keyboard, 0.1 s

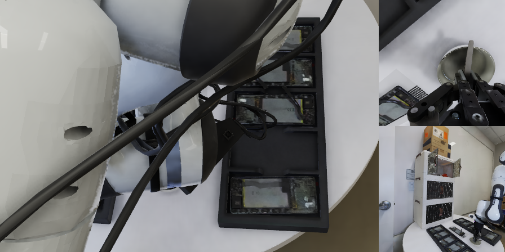R -145 835 461, -16 98 13, -65 -1 -76, 10. Camera 864, -10 83 54, 99 12 0

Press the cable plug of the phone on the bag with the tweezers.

> f1 x10
